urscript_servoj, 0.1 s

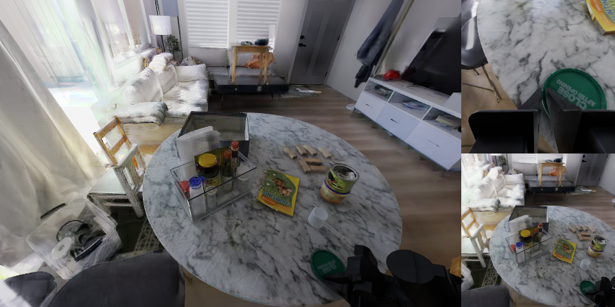R joints 16 95 36 14 0 0, 377 108 19, 68 20 -70, 28 -96 0, 4. Camera 430 393 517, 60 -51 -62, -63 -78 3
servoj([0.2803, 1.6569, 0.6313, 0.2472, 0.0003, -0.0006])
rq_move(243)

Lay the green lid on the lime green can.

servoj([0.2720, 1.5727, 0.6855, 0.1101, -0.0050, -0.0038])
rq_move(255)
